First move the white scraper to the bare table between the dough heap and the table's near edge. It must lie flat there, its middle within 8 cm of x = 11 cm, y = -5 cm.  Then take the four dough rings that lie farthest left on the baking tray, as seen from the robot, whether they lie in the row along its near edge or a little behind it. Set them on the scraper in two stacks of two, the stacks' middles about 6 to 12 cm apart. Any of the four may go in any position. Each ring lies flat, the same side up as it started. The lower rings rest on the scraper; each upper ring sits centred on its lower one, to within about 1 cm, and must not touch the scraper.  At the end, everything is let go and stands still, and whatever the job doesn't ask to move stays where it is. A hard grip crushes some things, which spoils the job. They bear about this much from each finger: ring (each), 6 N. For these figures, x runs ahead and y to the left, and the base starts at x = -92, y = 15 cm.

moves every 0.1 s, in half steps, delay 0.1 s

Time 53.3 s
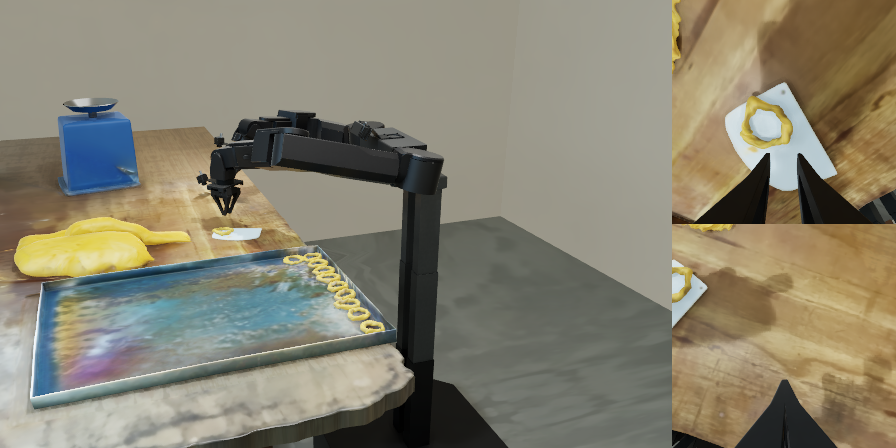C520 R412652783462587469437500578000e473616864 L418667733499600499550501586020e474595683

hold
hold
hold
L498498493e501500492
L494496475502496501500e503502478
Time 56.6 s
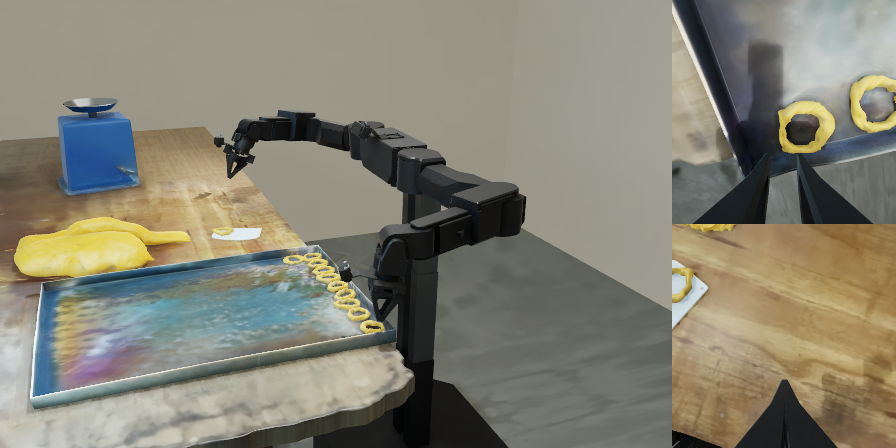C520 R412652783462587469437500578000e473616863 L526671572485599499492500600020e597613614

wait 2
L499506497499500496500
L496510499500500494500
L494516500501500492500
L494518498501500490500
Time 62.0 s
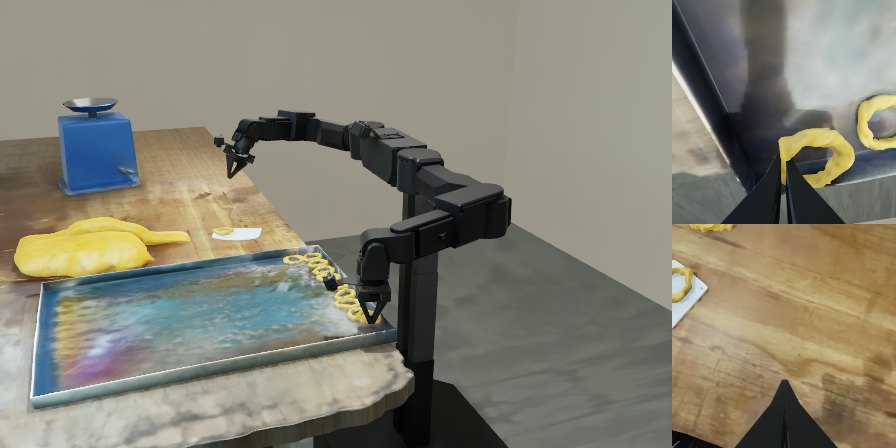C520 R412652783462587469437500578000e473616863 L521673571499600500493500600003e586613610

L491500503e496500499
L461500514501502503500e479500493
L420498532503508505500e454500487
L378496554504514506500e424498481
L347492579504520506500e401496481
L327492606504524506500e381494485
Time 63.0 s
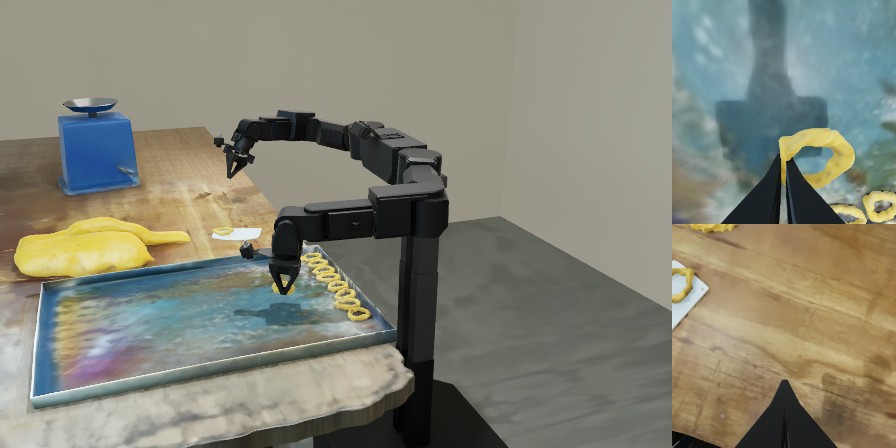C520 R412652783462587469437500577000e472616863 L462668607490599507511494599003e545610609

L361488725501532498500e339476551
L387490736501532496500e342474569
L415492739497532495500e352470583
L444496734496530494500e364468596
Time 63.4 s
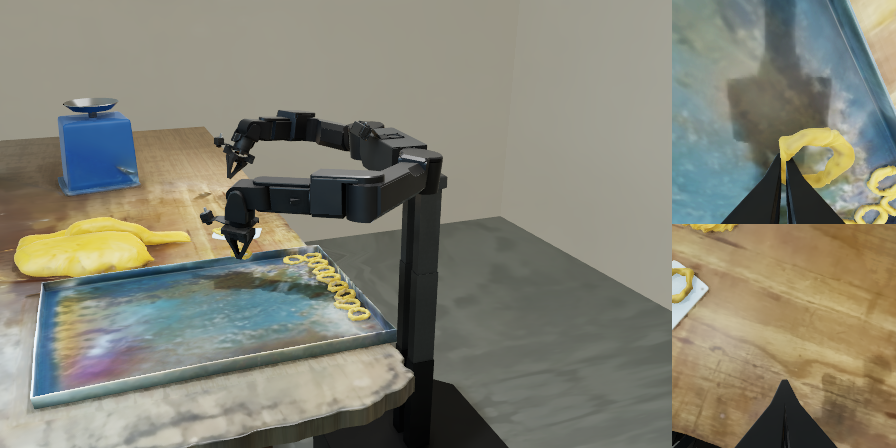C520 R412652783462587469437500577000e472616863 L435664652492599510528493596003e514604621

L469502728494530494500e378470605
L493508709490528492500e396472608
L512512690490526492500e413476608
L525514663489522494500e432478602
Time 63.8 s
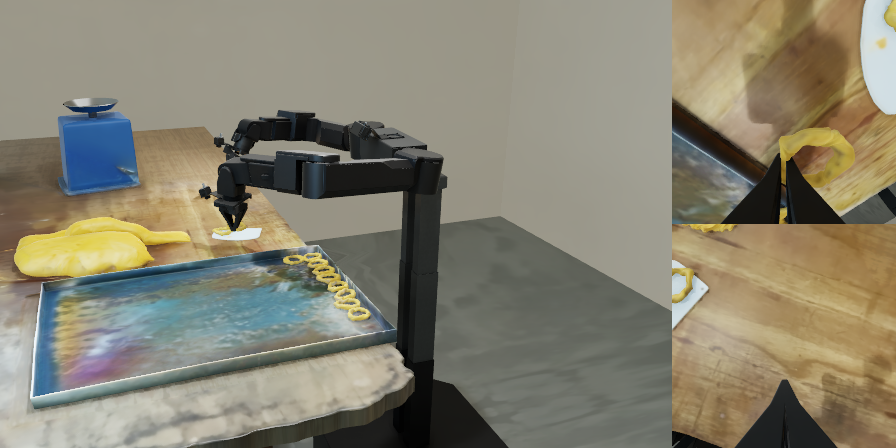C520 R412652783462587469437500577000e472616863 L430663696497600507543496590003e492599642

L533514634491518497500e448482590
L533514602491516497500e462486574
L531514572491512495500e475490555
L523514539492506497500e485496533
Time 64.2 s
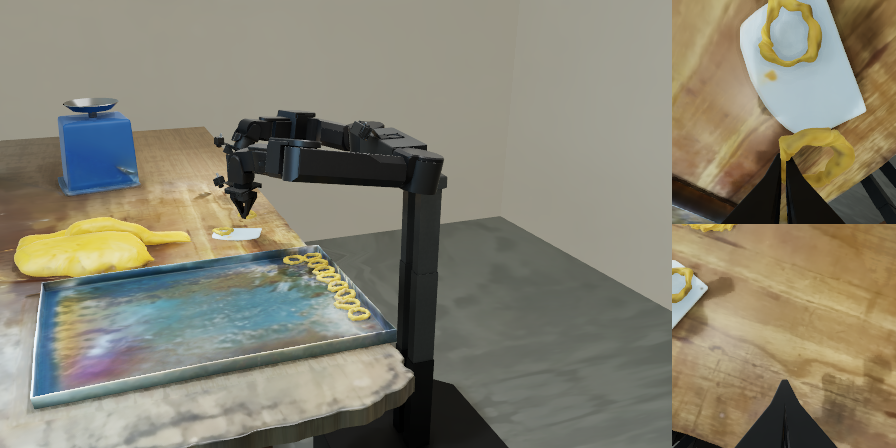C520 R412652783462587469437500578000e473616863 L434664719498600502551499586003e482596657

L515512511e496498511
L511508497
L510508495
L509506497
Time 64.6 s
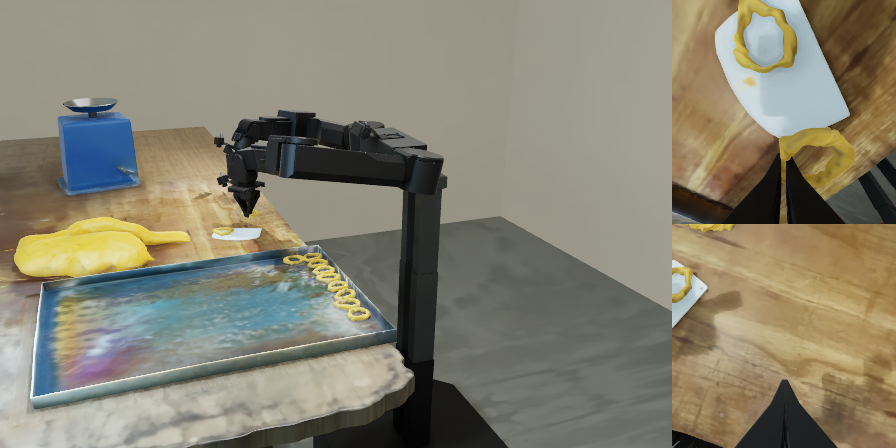C520 R412652783462587469437500578000e473616863 L435664721498600501552500585003e481595661

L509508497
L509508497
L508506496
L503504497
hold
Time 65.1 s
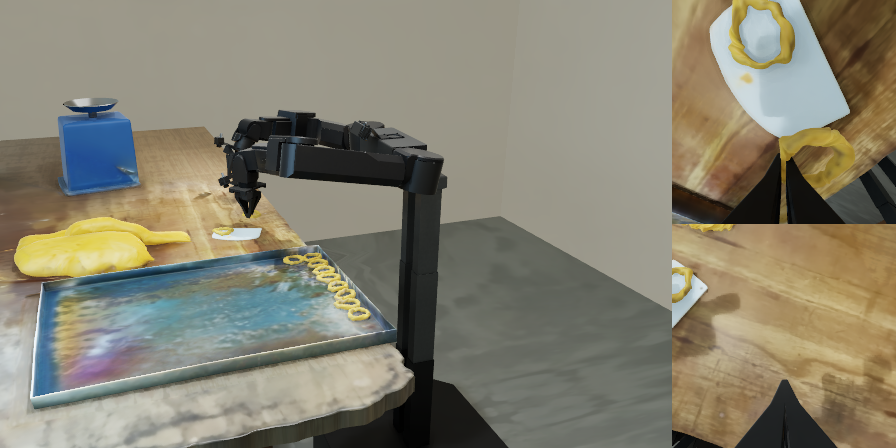C520 R412652783462587469437500578000e473616863 L436665721499600500553501585003e480595661

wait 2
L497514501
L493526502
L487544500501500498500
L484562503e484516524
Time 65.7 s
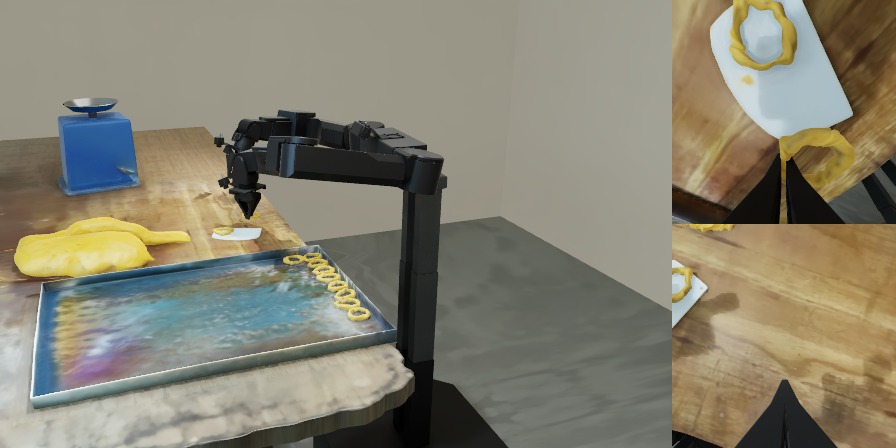C520 R412652783462587469437500578000e473616863 L435668721498600500553501585003e480596662

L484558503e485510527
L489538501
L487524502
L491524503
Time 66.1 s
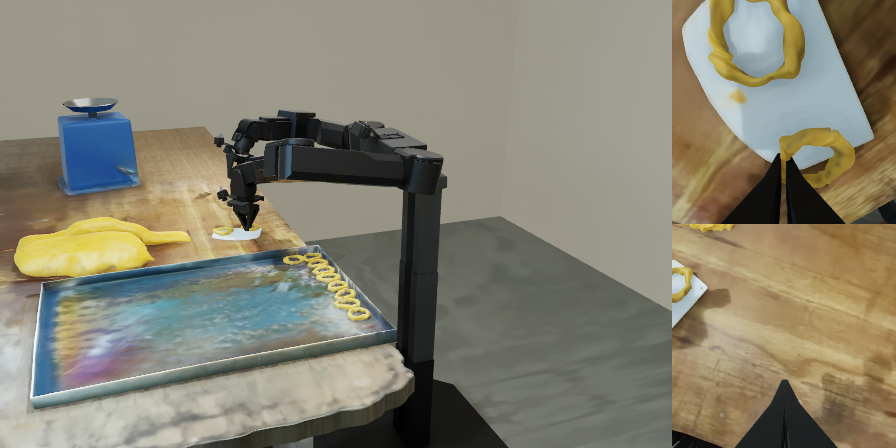C520 R412652783462587469437500578000e473616863 L434676721499600500553500585003e478598664

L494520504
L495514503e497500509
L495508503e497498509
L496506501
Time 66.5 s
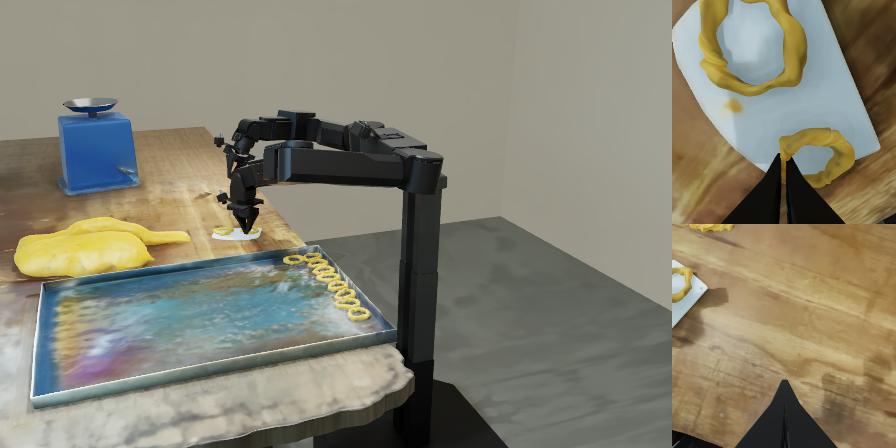C520 R412652783462587469437500578000e473616863 L434679721500600500553499585003e478599665

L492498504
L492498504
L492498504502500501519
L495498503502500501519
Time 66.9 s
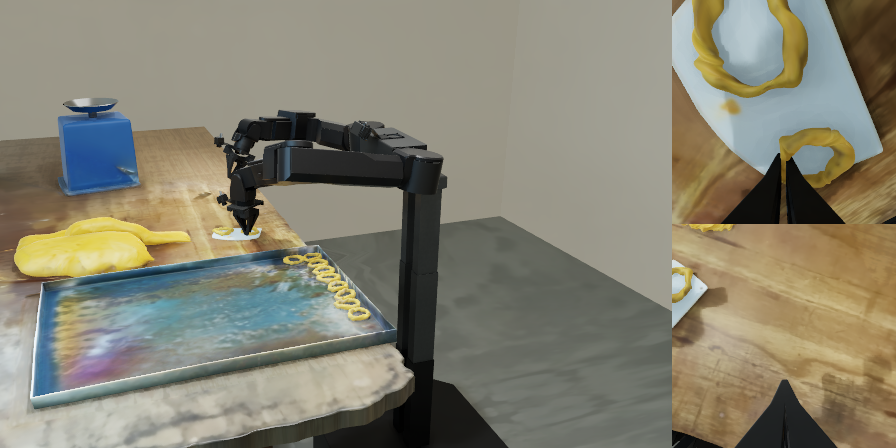C520 R412652783462587469437500578000e473616863 L434679721500600501553499585011e477599665

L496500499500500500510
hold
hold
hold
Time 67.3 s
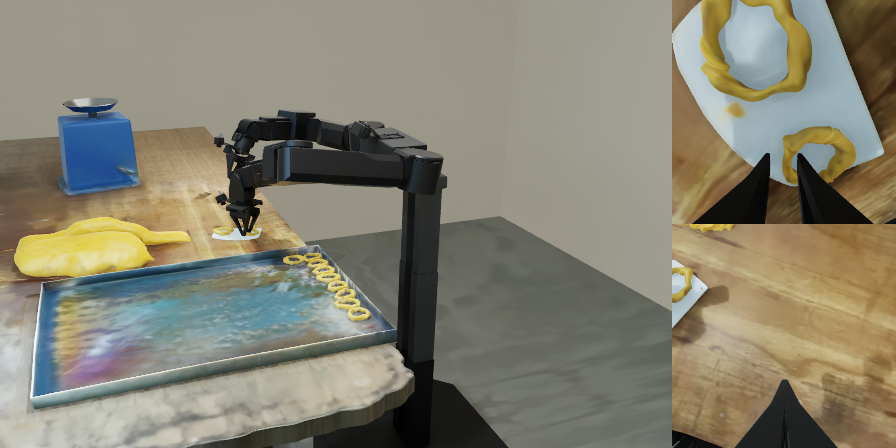C520 R412652783462587469437500578000e473616863 L433679721500600501553500585020e477599665

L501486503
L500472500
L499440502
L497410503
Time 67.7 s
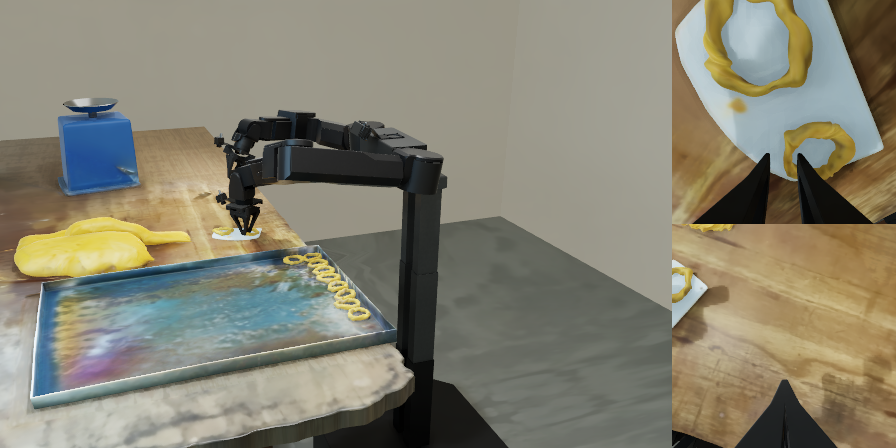C520 R412652783462587469437500578000e473616863 L434675721501600499553500585020e478596665

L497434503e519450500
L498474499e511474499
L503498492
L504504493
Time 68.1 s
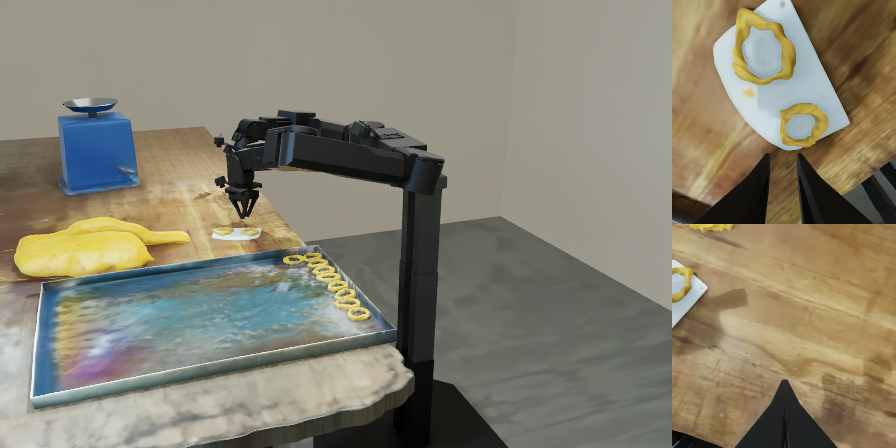C520 R412652783462587469437500578000e473616863 L433666722499600501553500585020e480590666

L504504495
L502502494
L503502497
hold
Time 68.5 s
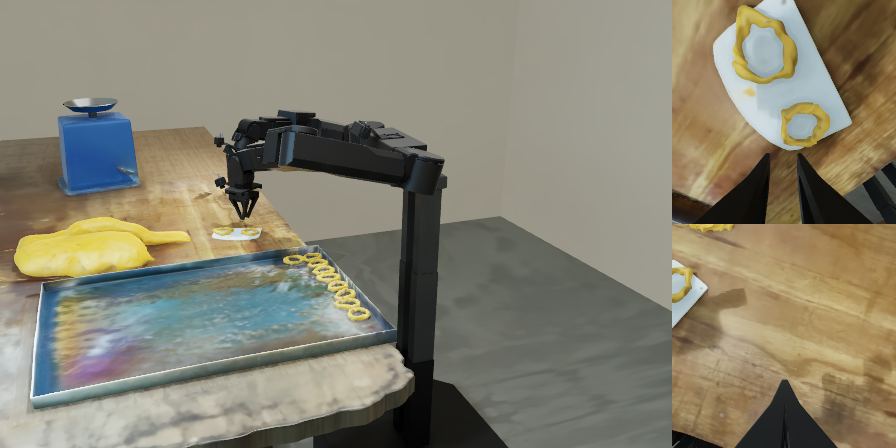C520 R412652783462587469437500578000e473616863 L433666722500600500553500585020e481590664

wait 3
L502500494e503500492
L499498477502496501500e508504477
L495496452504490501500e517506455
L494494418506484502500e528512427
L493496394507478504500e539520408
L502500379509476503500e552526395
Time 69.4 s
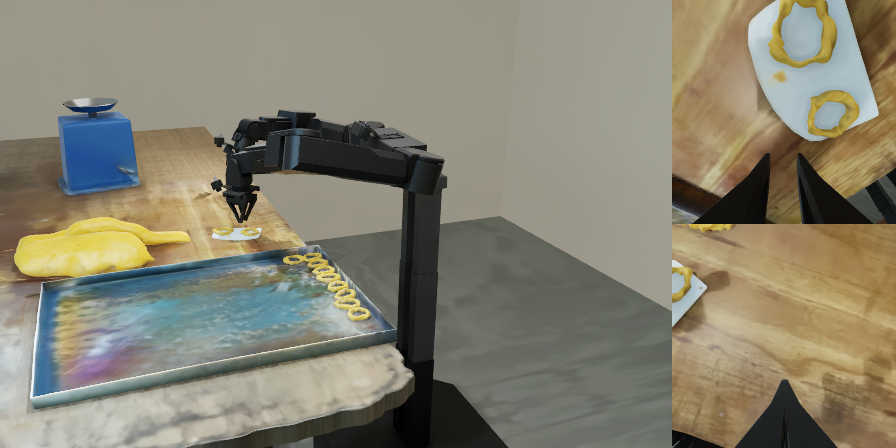C520 R412652783462587469437500578000e473616864 L432666708498600502545499589020e486592654

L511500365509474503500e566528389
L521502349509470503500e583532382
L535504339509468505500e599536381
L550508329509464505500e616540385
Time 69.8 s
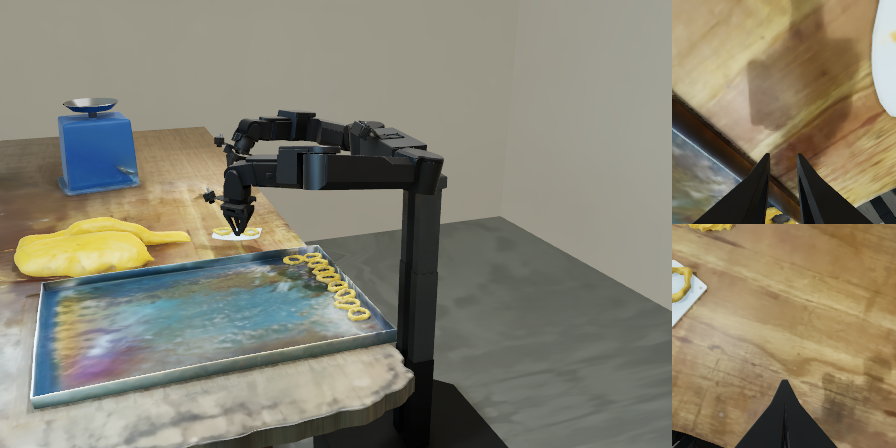C520 R412652783462587469437500578000e473616864 L435666678494600507526495596020e501597633

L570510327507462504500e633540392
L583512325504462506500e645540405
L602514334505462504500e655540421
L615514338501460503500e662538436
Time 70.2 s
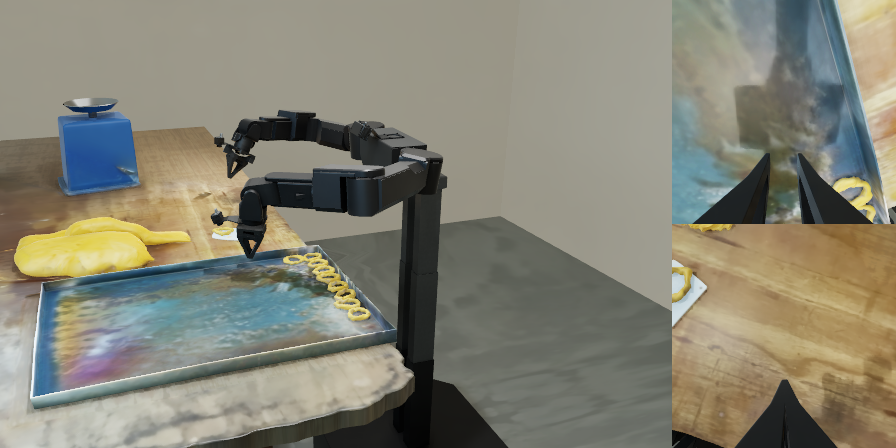C520 R412652783462587469437500578000e473616864 L451668642489599508499492600020e529604614

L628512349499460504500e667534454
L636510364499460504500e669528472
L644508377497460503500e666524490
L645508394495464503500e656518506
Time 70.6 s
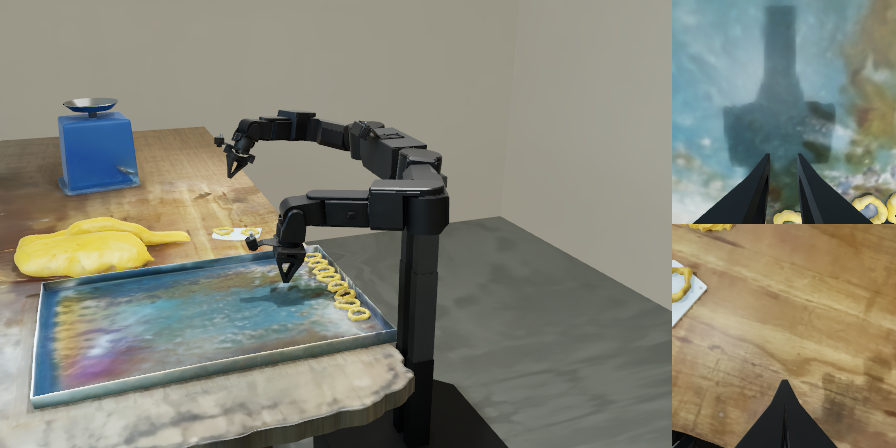C520 R412652783462587469437500578000e473616864 L478670613486599503470493595020e561610607

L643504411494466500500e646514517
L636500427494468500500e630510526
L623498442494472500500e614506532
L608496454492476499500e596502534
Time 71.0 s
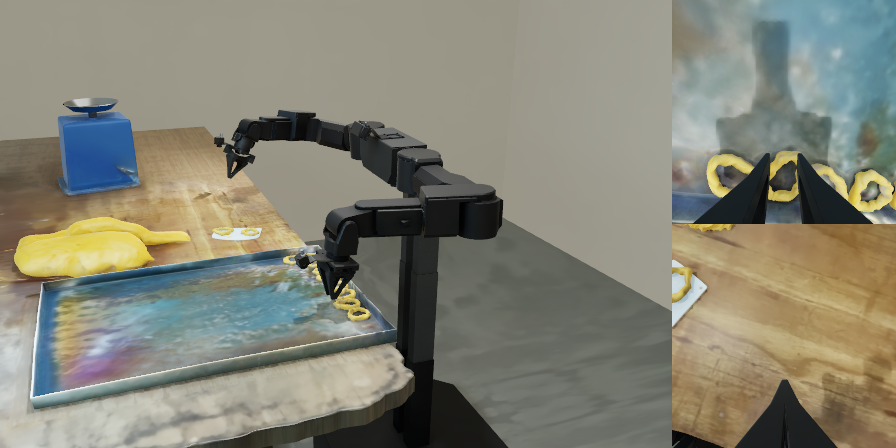C520 R412652783462587469437500578000e473616864 L506671597487599496450496586020e587613610

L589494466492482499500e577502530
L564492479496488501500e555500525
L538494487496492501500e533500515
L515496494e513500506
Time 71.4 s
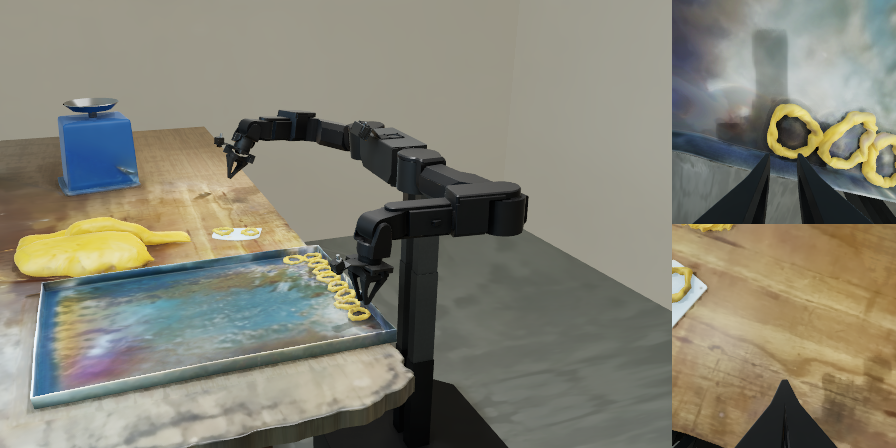C520 R412652783462587469437500578000e473616864 L519671591488599492441499581020e599613615

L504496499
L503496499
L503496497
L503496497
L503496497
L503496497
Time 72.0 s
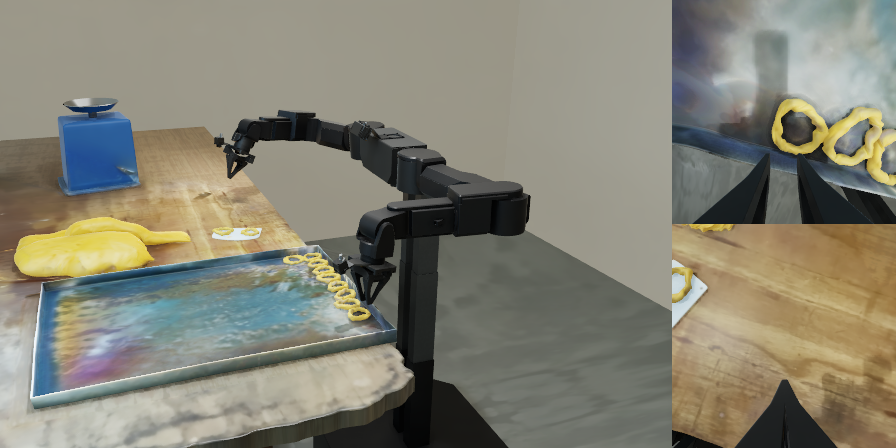C520 R412652783462587469437500578000e473616863 L520671592488599491441500581020e600613615

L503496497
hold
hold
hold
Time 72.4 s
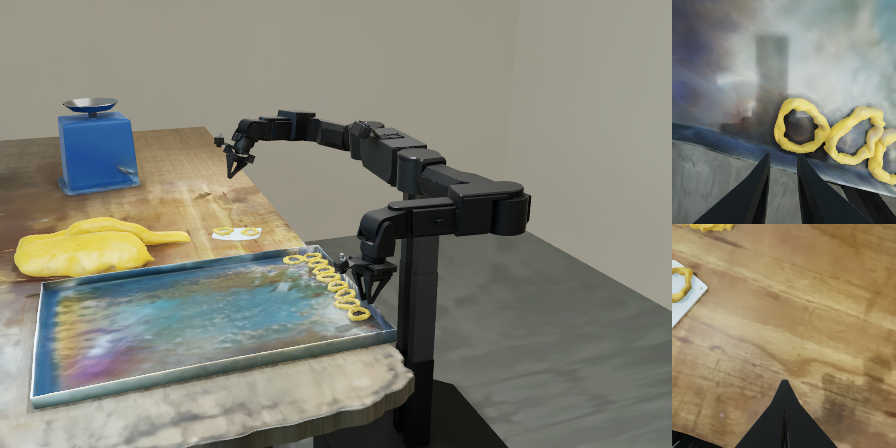C520 R412652783462587469437500578000e473616863 L520671591488599491441500581020e601613616

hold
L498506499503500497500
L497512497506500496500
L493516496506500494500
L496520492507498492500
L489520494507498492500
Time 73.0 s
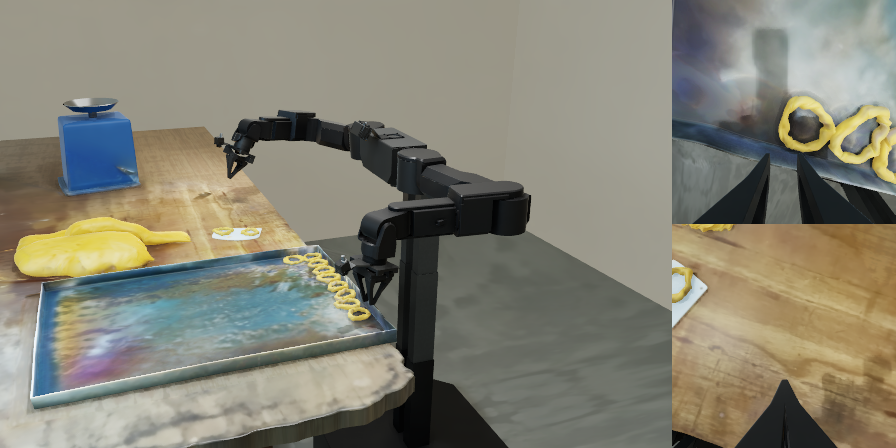C520 R412652783462587469437500578000e473616863 L521671590490599492440500580020e600613615

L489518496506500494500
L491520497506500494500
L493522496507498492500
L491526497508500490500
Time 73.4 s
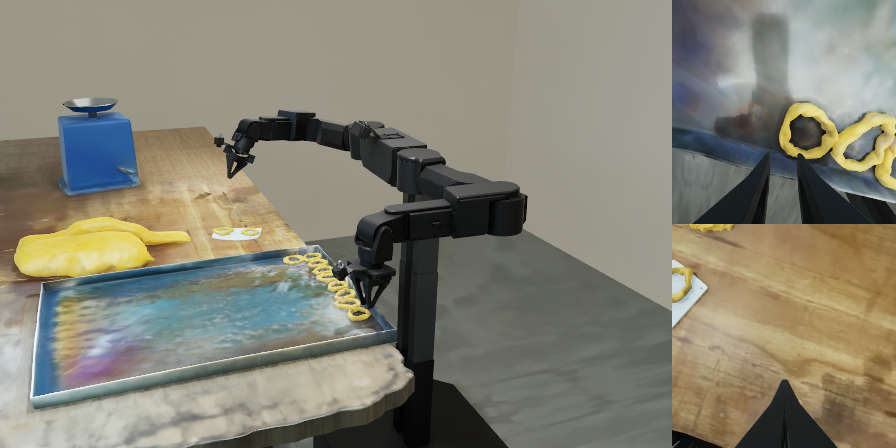C520 R412652783462587469437500578000e473616863 L520673590494600495439500580020e597613614

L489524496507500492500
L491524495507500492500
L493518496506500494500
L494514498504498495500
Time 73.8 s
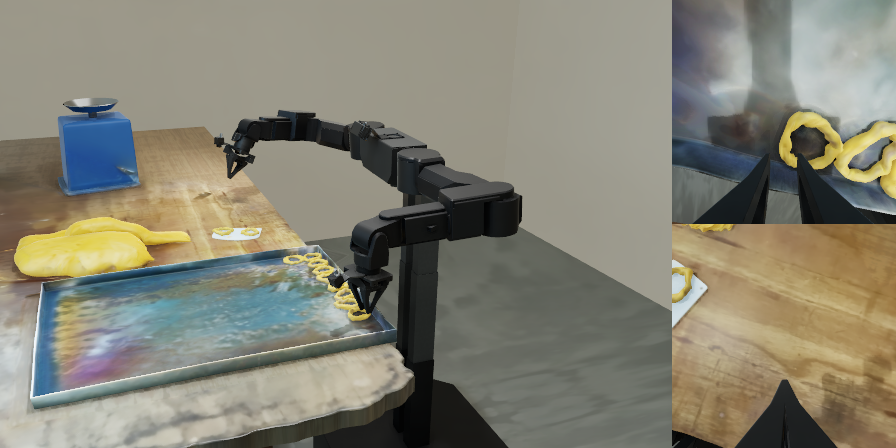C520 R412652783462587469437500578000e473616863 L519676589497600498440500580020e594613613

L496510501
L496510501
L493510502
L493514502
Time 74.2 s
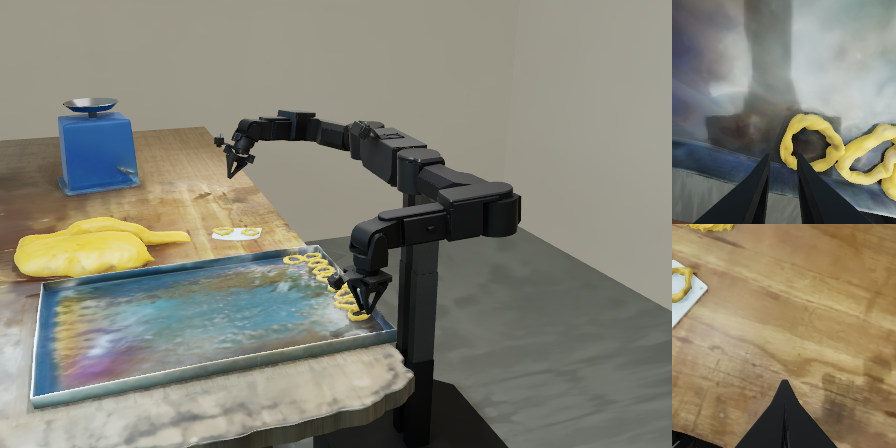C520 R412652783462587469437500578000e473616863 L519676589498600498439500580020e593613612

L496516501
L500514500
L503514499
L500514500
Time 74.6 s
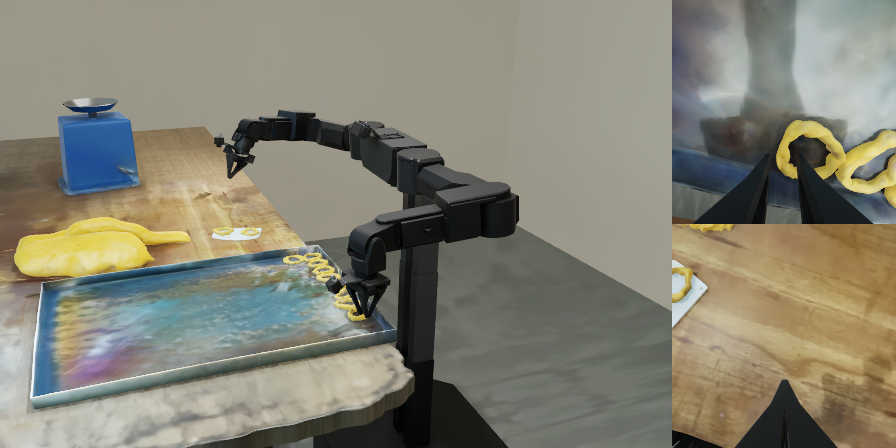C520 R412652783462587469437500578000e473616863 L518679589499600499440500580020e592613612

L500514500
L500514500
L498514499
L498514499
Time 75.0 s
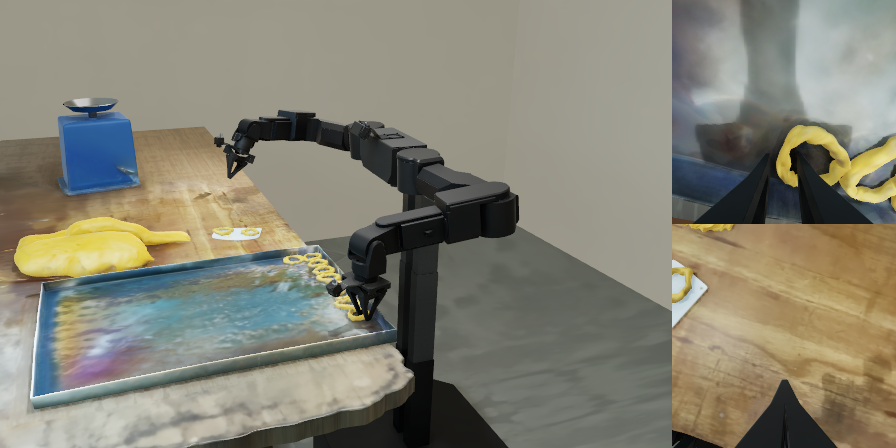C520 R412652783462587469437500578000e473616863 L519680589499600499440500580020e592613612

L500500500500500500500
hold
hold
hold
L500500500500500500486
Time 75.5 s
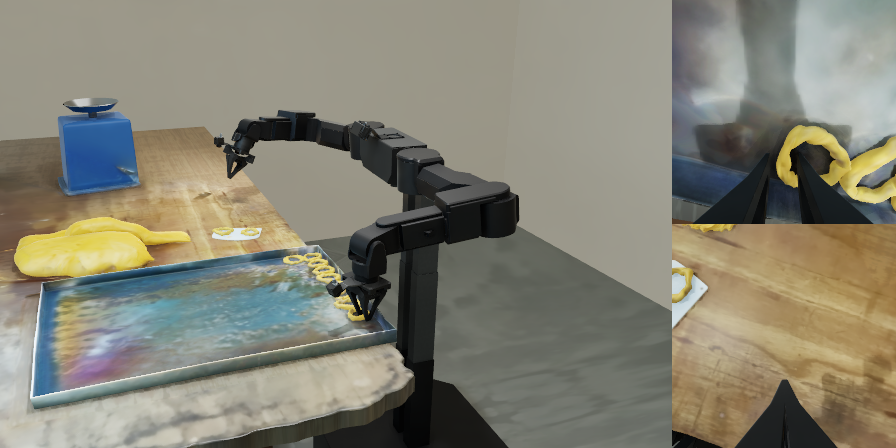C520 R412652783462587469437500578000e473616863 L519680589498600499439500580020e592613612

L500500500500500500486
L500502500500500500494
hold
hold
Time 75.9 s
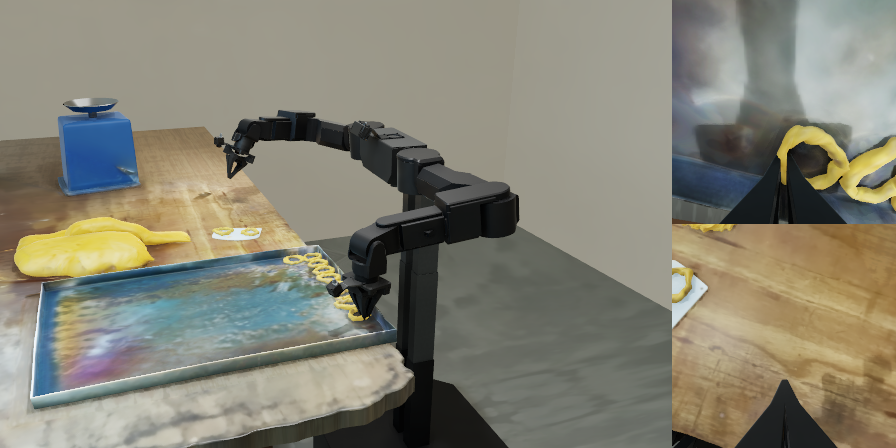C520 R412652783462587469437500578000e473616863 L519680589498600499439500579004e592613612

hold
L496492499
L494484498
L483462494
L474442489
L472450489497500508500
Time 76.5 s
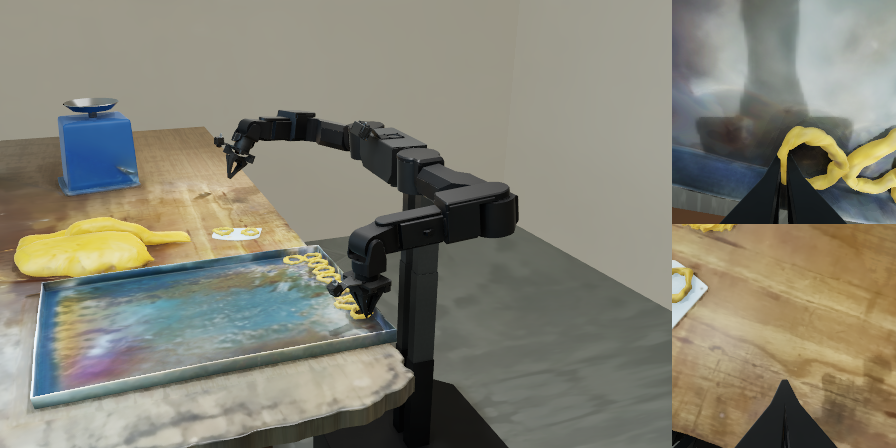C520 R412652783462587469437500578000e473616863 L519676590502600501440501580004e592613612

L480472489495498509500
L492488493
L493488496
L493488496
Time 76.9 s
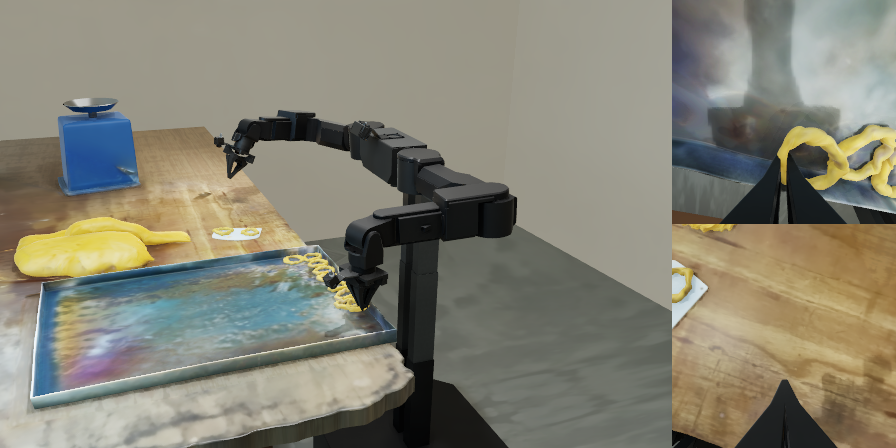C520 R412652783462587469437500578000e473616863 L517674589500600500439500579004e591613611

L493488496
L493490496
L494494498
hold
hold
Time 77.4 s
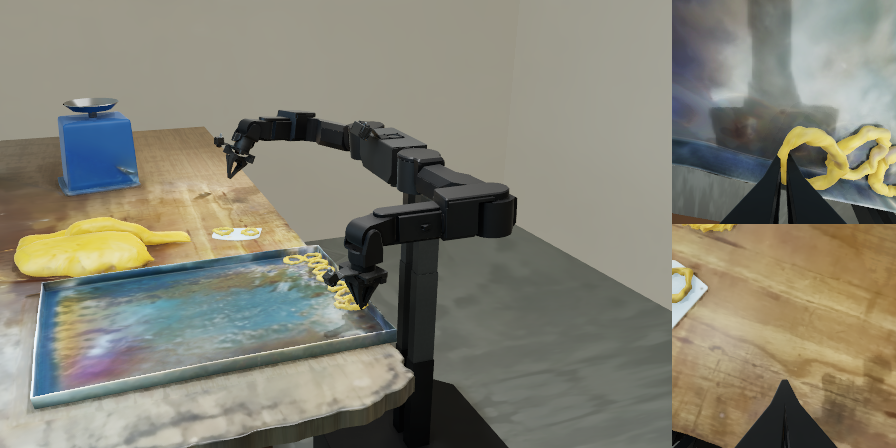C520 R412652783462587469437500578000e473616863 L517673589499600499439500579004e590613611

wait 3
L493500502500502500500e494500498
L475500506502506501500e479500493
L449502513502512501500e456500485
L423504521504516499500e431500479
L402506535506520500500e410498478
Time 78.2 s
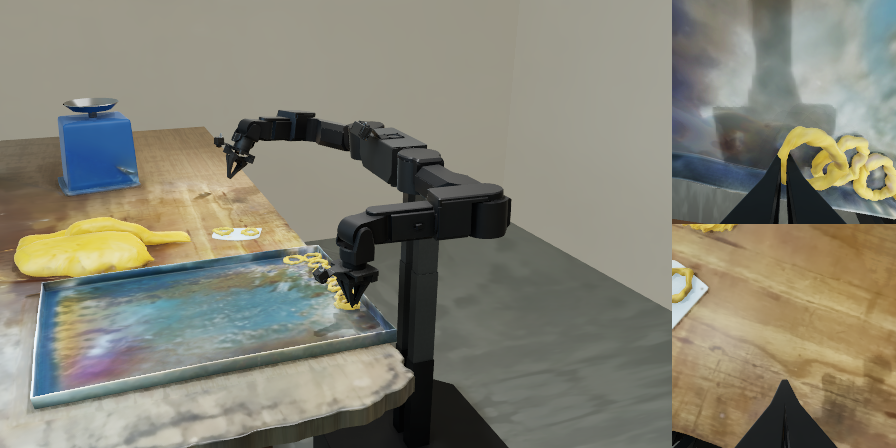C520 R412652783462587469437500577000e472616863 L507672591498600499445499583004e582613609

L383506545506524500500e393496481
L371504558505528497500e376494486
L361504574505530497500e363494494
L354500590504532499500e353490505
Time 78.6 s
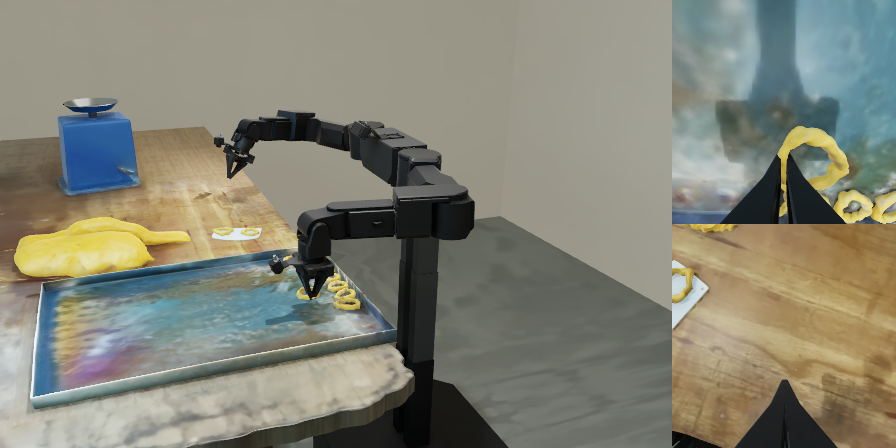C520 R412652783462587469437500577000e472616863 L480672603497600503463496593004e559611607

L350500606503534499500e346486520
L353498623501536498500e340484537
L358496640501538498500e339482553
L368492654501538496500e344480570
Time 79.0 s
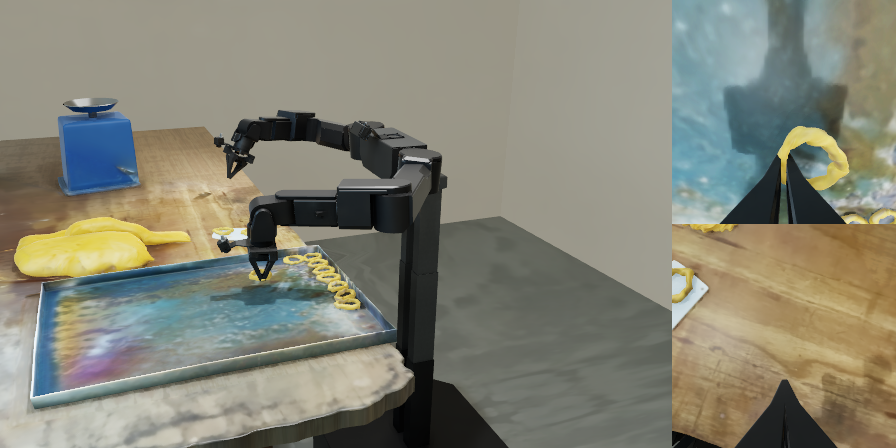C520 R412652783462587469437500577000e472616863 L449670629497600505489495599004e528608614

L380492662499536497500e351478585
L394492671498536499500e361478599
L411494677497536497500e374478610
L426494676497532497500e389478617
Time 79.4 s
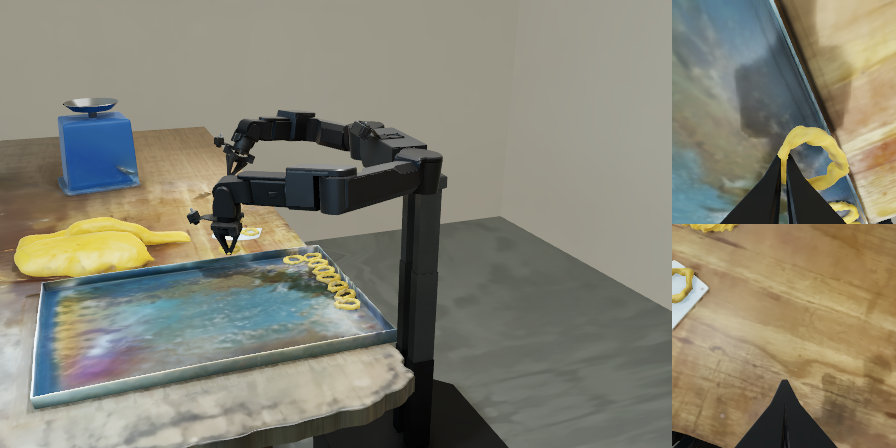C520 R412652783462587469437500577000e472616863 L427667665498600505517496598004e500604632

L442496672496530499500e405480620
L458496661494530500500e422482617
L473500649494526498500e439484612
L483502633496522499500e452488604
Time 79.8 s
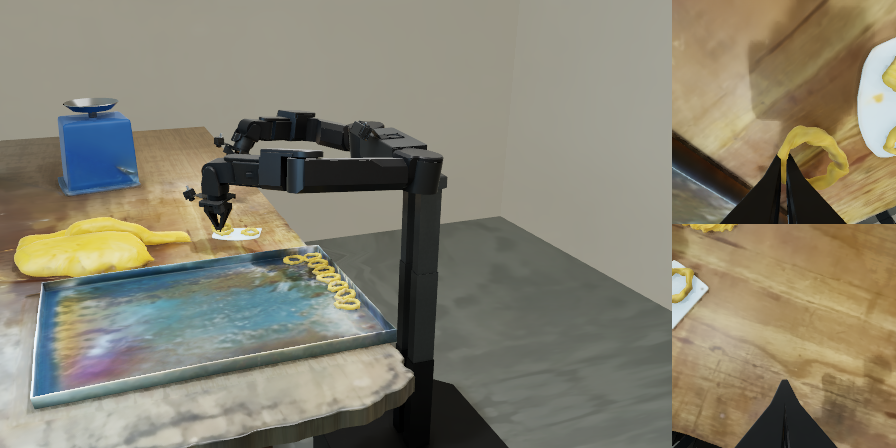C520 R412652783462587469437500577000e472616863 L417665701499600502539498592004e482600655

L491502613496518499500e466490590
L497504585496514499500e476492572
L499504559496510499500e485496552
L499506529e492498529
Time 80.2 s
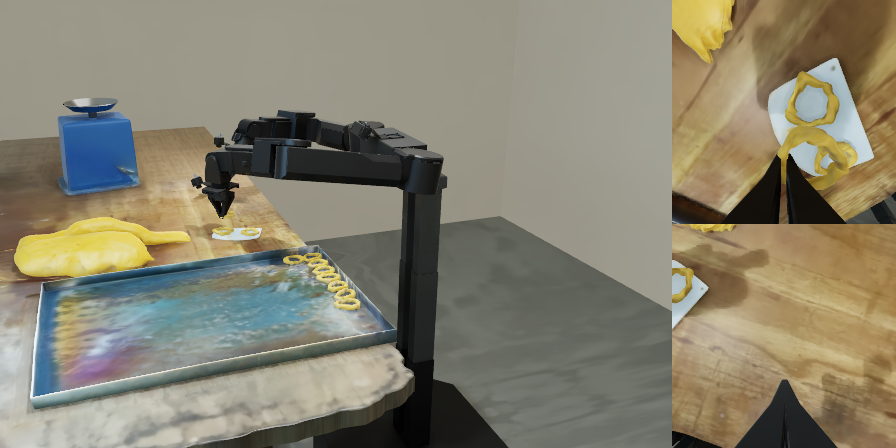C520 R412652783462587469437500578000e473616863 L416665722498600501551500586004e476598670

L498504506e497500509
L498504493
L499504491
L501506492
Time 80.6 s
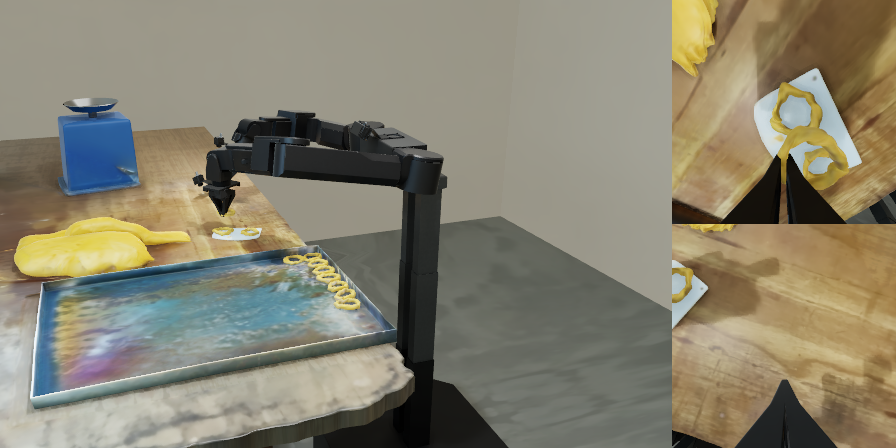C520 R412652783462587469437500578000e473616863 L416665724499600500551501586004e475598673

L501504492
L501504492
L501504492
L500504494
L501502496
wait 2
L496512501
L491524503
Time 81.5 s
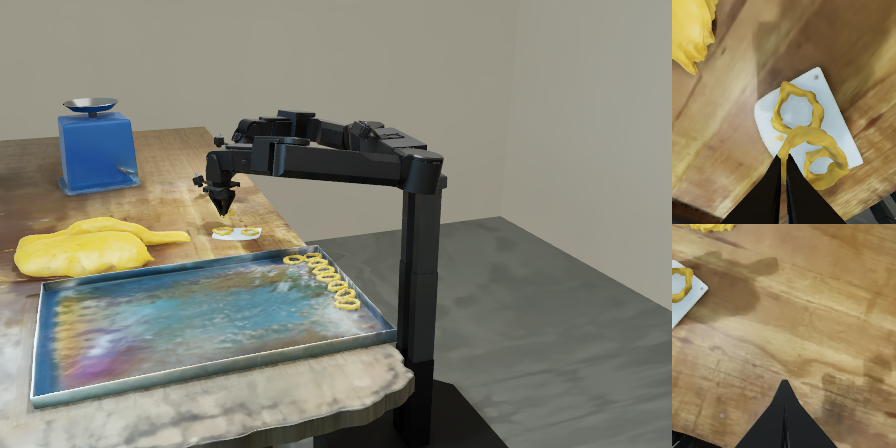C520 R412652783462587469437500578000e473616863 L416665723499600500551501586004e475599674

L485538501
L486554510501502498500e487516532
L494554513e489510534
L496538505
